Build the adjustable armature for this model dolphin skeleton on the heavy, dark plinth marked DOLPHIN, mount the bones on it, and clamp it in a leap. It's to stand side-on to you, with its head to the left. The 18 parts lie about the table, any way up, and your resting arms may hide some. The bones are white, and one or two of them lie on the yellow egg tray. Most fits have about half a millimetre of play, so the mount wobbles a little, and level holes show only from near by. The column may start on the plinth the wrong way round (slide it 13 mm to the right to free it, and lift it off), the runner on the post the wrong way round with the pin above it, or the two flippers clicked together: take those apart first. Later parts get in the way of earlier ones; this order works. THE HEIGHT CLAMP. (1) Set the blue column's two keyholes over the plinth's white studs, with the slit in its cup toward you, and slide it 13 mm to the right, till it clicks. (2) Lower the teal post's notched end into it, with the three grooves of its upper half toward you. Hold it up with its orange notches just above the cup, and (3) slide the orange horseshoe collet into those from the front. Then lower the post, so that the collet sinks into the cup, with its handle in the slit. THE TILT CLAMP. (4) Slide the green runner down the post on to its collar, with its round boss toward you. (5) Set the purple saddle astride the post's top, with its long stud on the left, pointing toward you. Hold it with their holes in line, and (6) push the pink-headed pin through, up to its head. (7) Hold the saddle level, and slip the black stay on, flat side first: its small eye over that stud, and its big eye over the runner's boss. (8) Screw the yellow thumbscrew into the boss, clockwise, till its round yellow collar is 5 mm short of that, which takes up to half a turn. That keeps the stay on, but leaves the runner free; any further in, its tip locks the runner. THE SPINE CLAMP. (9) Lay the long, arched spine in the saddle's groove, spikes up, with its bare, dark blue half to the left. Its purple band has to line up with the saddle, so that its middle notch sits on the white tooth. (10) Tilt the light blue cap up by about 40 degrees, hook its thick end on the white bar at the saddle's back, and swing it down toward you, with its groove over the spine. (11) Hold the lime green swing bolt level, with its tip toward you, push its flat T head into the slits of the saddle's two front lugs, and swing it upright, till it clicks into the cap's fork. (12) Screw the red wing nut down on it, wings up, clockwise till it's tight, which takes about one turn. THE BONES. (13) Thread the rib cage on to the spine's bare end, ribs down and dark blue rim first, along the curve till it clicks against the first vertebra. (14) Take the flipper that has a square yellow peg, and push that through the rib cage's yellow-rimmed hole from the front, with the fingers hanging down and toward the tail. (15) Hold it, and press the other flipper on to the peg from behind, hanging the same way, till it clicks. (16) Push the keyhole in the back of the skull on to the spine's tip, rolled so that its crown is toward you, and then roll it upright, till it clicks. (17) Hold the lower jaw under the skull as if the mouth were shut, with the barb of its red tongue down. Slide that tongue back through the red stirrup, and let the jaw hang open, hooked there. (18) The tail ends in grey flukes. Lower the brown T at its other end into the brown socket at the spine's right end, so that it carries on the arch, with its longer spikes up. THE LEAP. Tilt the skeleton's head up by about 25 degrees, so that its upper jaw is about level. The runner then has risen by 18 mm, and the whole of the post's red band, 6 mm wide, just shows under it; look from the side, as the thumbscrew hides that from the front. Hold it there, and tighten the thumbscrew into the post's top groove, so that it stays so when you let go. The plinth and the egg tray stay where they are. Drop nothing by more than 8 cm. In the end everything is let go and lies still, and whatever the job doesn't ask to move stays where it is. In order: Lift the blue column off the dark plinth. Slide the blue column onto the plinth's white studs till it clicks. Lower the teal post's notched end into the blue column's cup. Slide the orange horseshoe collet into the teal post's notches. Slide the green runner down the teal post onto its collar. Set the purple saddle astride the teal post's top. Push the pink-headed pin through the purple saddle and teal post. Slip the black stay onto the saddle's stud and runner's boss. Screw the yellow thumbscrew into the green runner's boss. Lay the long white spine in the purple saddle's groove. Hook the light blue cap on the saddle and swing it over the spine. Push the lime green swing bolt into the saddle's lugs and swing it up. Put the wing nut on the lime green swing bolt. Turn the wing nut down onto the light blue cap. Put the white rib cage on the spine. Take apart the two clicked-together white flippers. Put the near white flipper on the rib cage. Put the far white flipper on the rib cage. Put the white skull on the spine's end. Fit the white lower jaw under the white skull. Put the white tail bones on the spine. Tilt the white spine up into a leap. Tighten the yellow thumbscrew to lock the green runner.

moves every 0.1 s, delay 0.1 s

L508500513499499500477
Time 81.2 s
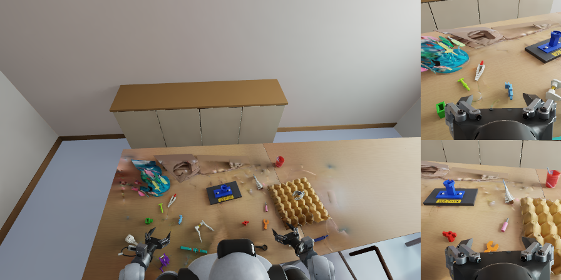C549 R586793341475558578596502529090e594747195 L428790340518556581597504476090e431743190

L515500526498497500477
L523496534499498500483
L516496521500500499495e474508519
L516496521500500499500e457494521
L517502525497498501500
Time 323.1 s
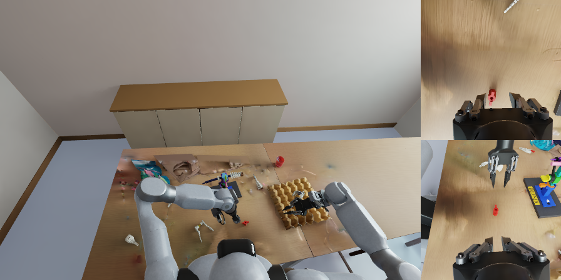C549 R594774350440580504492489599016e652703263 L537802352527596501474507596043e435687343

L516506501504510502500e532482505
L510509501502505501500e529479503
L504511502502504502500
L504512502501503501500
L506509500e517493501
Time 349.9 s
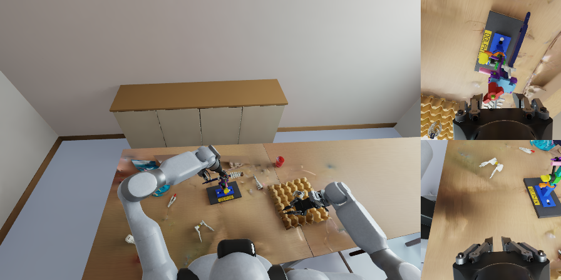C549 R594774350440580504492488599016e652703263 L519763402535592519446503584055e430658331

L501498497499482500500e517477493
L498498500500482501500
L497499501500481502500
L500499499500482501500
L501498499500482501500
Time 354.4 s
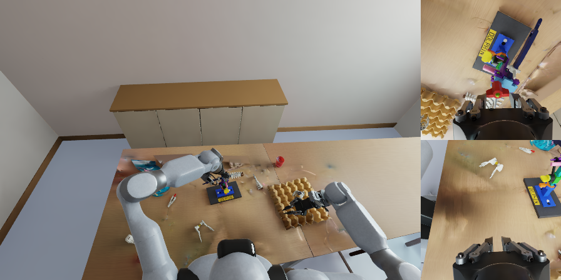C549 R594774350440580504492488599016e652703263 L520761400532592523439502579041e431655329

L497500502500518500490
L499500502501518499490
L498501502501518499490e514492500
L498501502501518500490e517492501
L496501503501518502490
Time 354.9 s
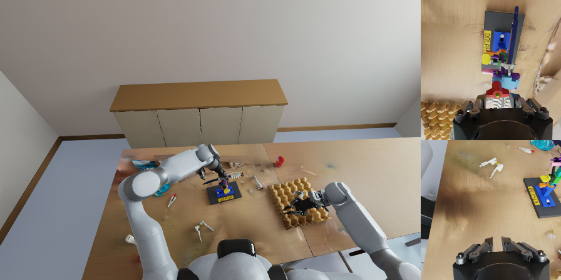C549 R594774350440580504492488599016e652703263 L520761399539591511470502595041e434655330

L497501502500518500490
L498501503501518500490
L498501503501518500490
L498501502501519500490e504515511
L498501503501519500490e503518511
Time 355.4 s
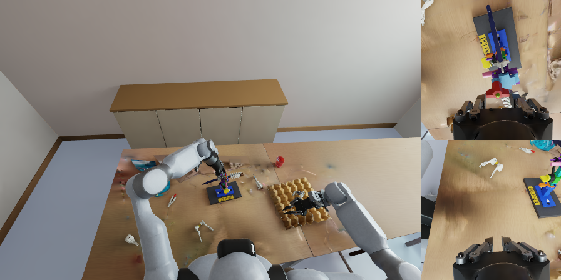C549 R594774350440580504492488599016e652703263 L518761399540591498505501600041e439657333

L499501502500518500490
L499501503500518500490
L499501503501519500490
L499501503501519500490e509519511
L499501503501518500490e510521511
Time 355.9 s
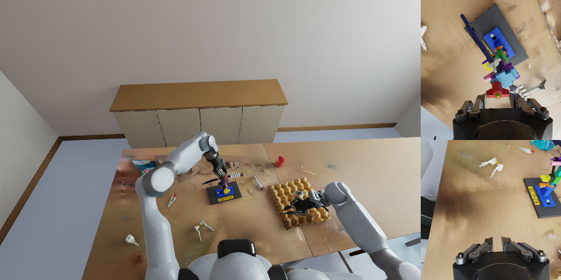C549 R594774350440580504492488599016e652703263 L517762399537591484539500592041e443664338

L500501503500510499490
L500501503
hold
hold
hold
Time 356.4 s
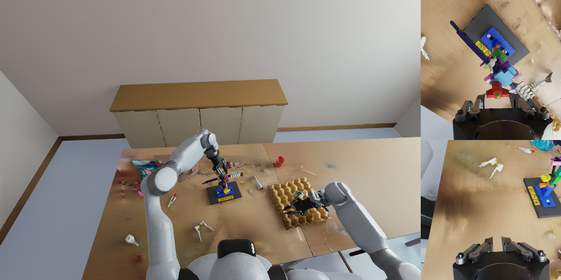C549 R594774350440580504492488599016e652703263 L517762400536591480550500587041e446669341

L499501500501500501515
L499501500501500501515
L499501500500500501514
L500498501500500500505
L501498501
hold
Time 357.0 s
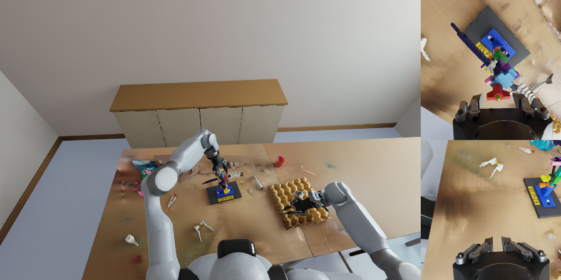C549 R594774350440580504492488599016e652703263 L516762400535591480550500587055e445669340

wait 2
L501499500500492500500
L501500500499484500500
L498501499499481500500
L498502498499481500500
L499502496498482501500e479497492
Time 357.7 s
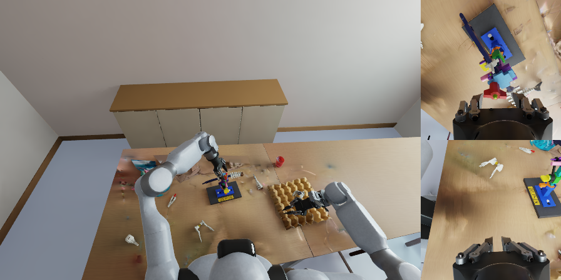C549 R594774350440580504492488599016e652703263 L518762401539591489529500596055e440666338

L499502497498482501500e480500493
L502501497499482499500
L500502497499481500500
L500501497499481501500
L501501497499482501500
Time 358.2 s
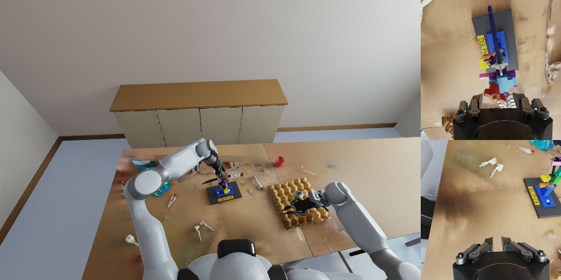C549 R594774350440580504492488599016e652703263 L518763401540591501493502600055e432664335

L501501497499482500500
L500501498499482500500
L501501497498482500500e502486494
L501502497498482500500e507482494
L497503500500481502500
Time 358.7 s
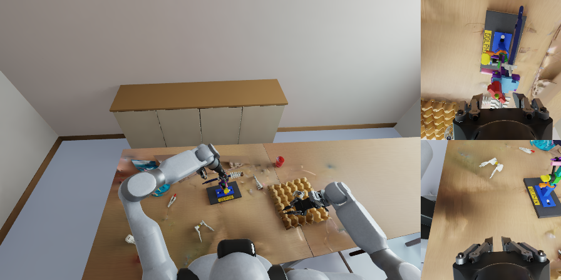C549 R594774350440580504492488599016e652703263 L520763401538591513459504591055e429662332

L497503498499481501500
L500502496498482500500e511485495
L500501499499482501500e518478494
L497502501500482502500
L497502500499481501500
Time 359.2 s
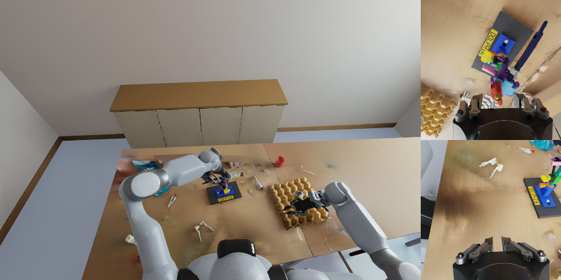C549 R594774350440580504492488599016e652703263 L520763402530592524430505571055e434655330

L498502500499481501500
L500501500500482501500
L499502499500490501500
hold
L498501501
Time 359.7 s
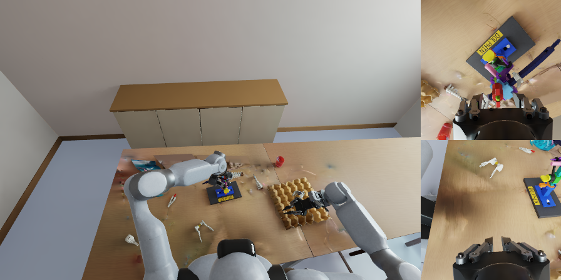C549 R594774350440580504492488599016e652703263 L520764402522593530413505550055e439651329

hold
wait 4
L500499499500499501500
L500499497500498502500
L501499498501499501460
L501501498500500501460
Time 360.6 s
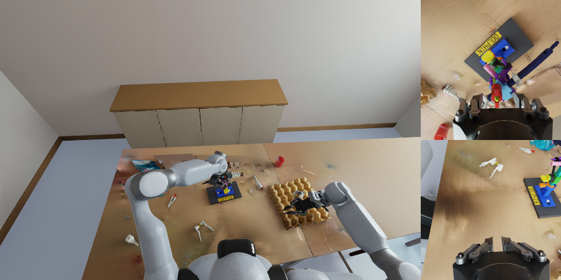C549 R594774350440580504492488599016e652703263 L520764402520593531412503548050e440650329

L500501499500500500460
L500500500500500500474
L499500500500500500482
L499500499500500500482
L499500499500500500482
hold
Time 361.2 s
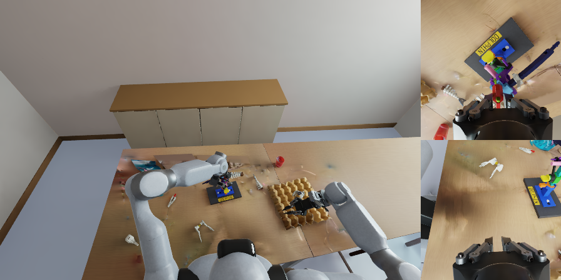C549 R594774350440580504492488599016e652703263 L520764402520593531412503548019e440651329

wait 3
L500500500499508499490
L500500500499516498490
L499501501499518498490
L501501500500518498490
L501501500500518499490
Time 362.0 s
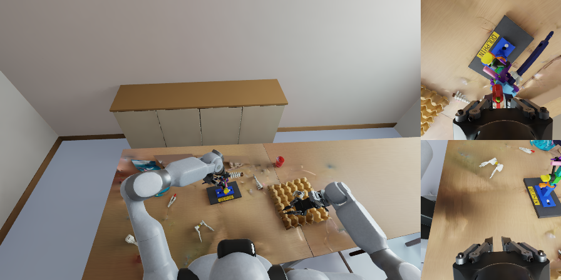C549 R594774350440580504492488599016e652703263 L520764401528593525426504567019e435653329

L500501499500518499490e502499500
L501501500500519499490e509494499
L497500502500519500490
L498500503500518500490
L499501503501518500490e510499503
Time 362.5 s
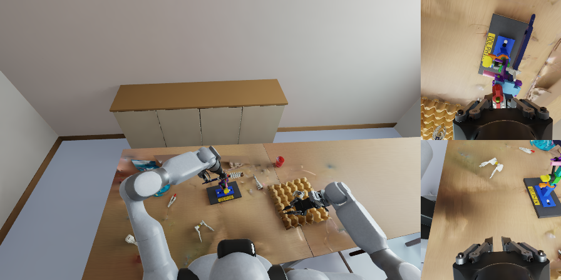C549 R594774350440580504492488599016e652703263 L519764400536592512457505590019e435655330

L500501502501518500490e512499504
L498501502500518500490
L499501502500518499490
L499501502501519500490
L499501502501519500490
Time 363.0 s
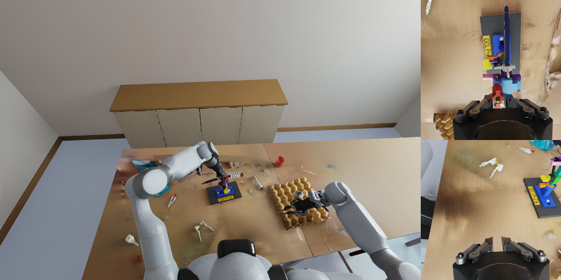C549 R594774350440580504492488599016e652703263 L518764399539592501488504599019e439656332

L500501503500518500490e503517511
L500501503500518499490e502520512
L501501502500518499490
L500501502501519500490
L501502502501519500490
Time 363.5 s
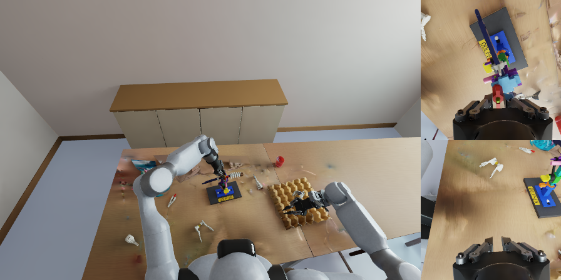C549 R594774350440580504492488599016e652703263 L517764399538592488523503597019e442663337

L500501502500518499490e508521511
L500501502500519499490e509523512
L501502501500511499490
L501502502
hold
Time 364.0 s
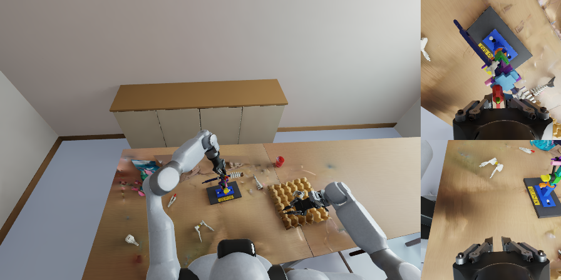C549 R594774350440580504492488599016e652703263 L516764400534592479548502587019e447670341

hold
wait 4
L500502499500507500490
L500502499500513500490
L500501500500515500490
L500500500500500500490
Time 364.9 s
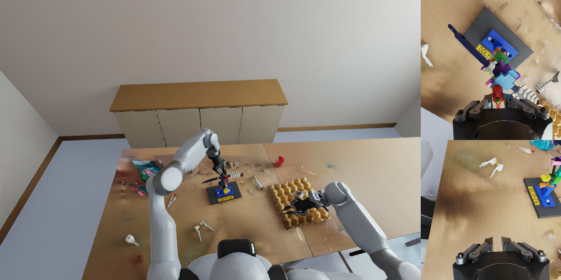C549 R594774350440580504492488599016e652703263 L516764400532592475559501581019e450672342

L500500500500500500490
L498500498500504500490
hold
hold
hold
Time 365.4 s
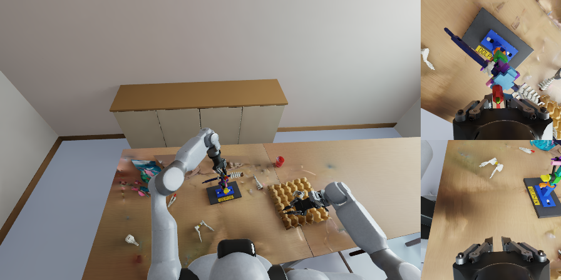C549 R594774350440580504492488599016e652703263 L516765400531592475561501579019e451673343

L500500499500500500514
L500500499500500500510
L500500500500500500508
hold
hold
hold
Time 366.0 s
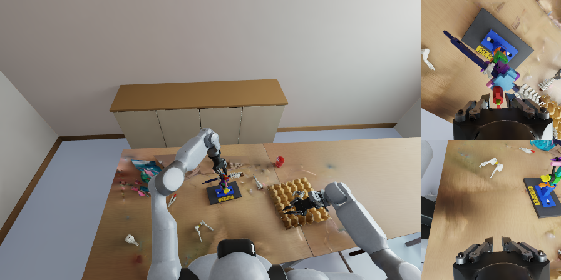C549 R594774350440580504492488599016e652702263 L516765400531592475562501579028e451673343

hold
hold
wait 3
R510505510500499497540 L497493501
R521509520500498495540 L495487503
R527512524499498494540 L494483506
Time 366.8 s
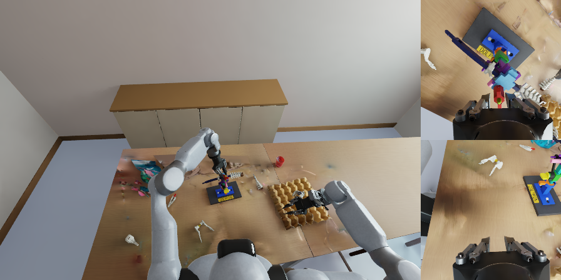C549 R596775353442581504490488599037e652702265 L515763399530592474562502579028e451673343

R520509515499500496523 L497488505
R519509515500500496512 L496489503
R523511519500499495500 L495487502
R527512524499499494500 L494484504500499499500
R519509516499499496500 L496489503
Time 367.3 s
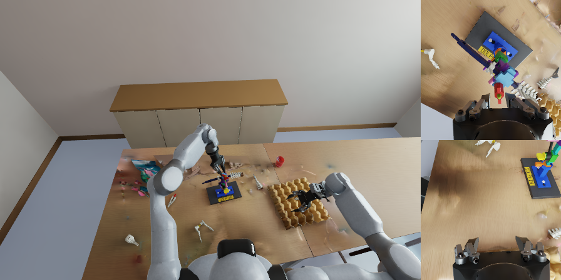C549 R607779363449586502487489599069e652699276 L513757401531592474561502579028e449671342

R520509516499499496500 L492499493499497496500
R524511519499499494500 L490506482499495493500
R527512523500499493500 L485509476498495492500
R519508515500500496500 L491507480498498495500
R520509515499500496500 L491509479498497494500
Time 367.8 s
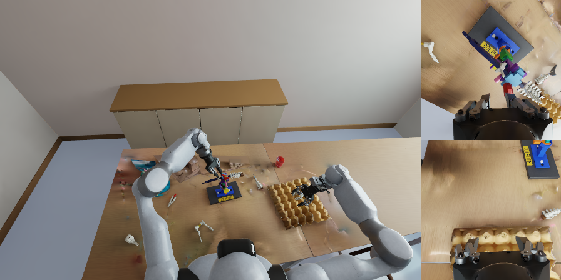C549 R618784372457590501484491598069e649697288 L508758396541588476556497583028e436668338

R524511520499499495500 L491510476498495491500
R527512524499499494500 L485513472497494491500
R521509515500500496500 L491509478498497494500
R521509515500500496500 L491508478498497494500
R524511519499499495500 L490509477498495492500
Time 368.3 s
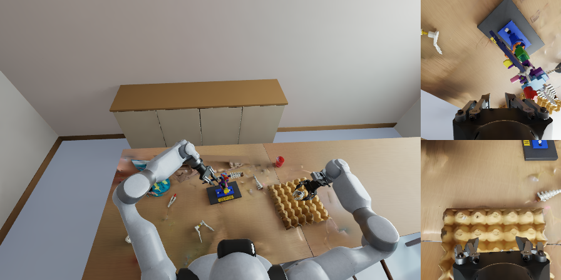C549 R629788381464593500481493598069e645696299 L504762386554581477548492587028e420669331

R527512524499499493500e482495533 L485514472497494491500
R520508515500500495500e487493522 L491510479498496494500
R515514511500500496500 L490511477498496493500
R510521510 L489511474498495490500
R507525509499499497500 L485515471497494491500
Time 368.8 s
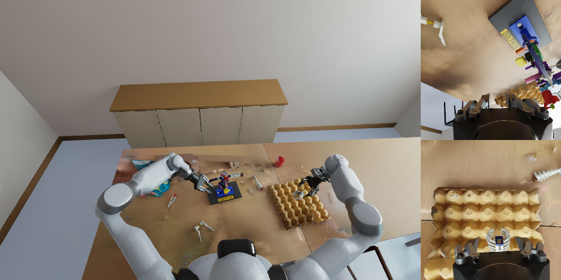C549 R638794390471596499479495598069e639695310 L498767376567571481538488592028e406673322

R507516505 L493510480498497495500
R503506502 L496506484498498495500
R502501500 L495506486499497495500
L492508485498497495500
L495506487498498496500
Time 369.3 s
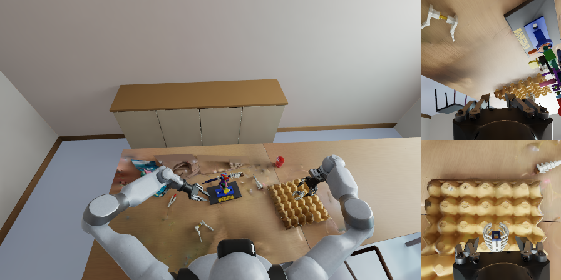C549 R639799392473596498478496597069e637697314 L494771368576563485530487595028e395678314

Re498492502 L496505491499498497500
Re497491503 L497504492
L498503493499499498500
L498503493e492510492
L498504493499499498500e492510492
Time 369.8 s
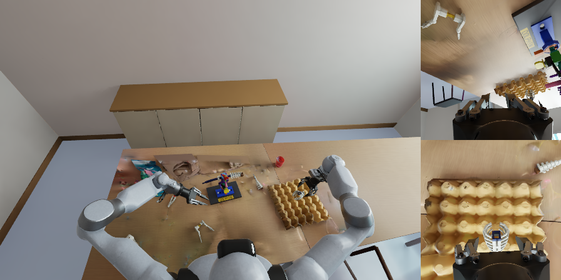C549 R640799392473596498478496597069e636696315 L492773364579560486527488596028e391681310

L499502494500499497500
L499501495
L499502497
hold
hold
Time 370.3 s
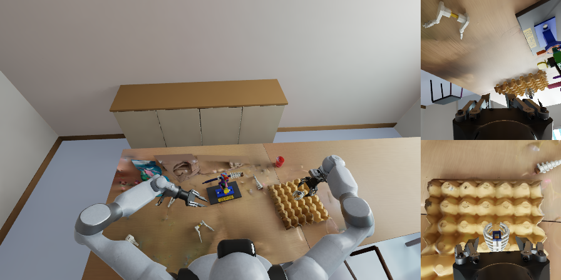C549 R640799392473596498478496597069e636696315 L491774362581558487525487596028e389684307

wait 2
R497508500
R494515499
R495514496
R497512497
R498511499500500501500
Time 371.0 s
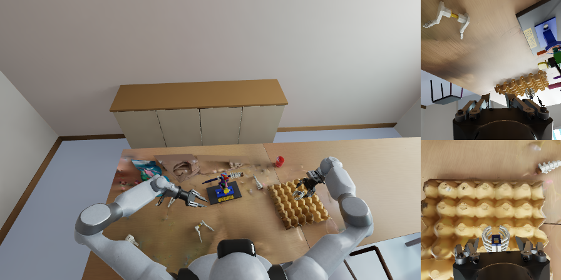C549 R637803392473596498478495597069e636697316 L491774362581558487525487596028e389684307

R498512497
R500507498
R500506499
R500506499
R500507499
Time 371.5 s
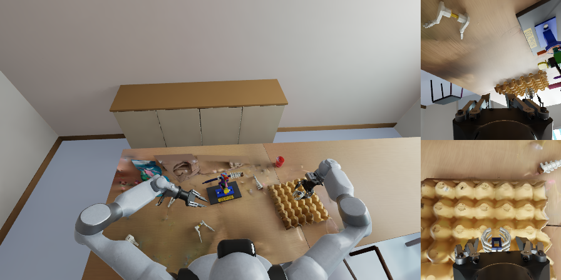C549 R636807392472596498478495597069e635698316 L491774362581558487525487596028e389684307

R500507499
R500507498
R500506498
R500504499499501499460
R501502499499501499460e498497503
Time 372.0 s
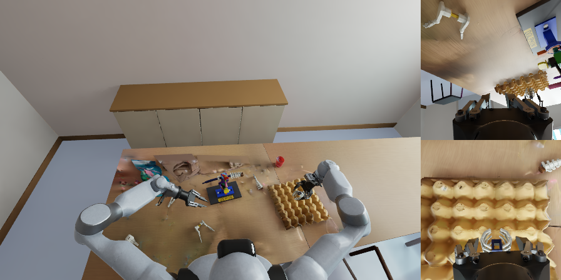C549 R636809392472596498478495597064e635699317 L491774362581558487525487596028e389684307

R501501499500500500460
R501501499500500500460
R501501499500500500460
R501501499500500500460
hold
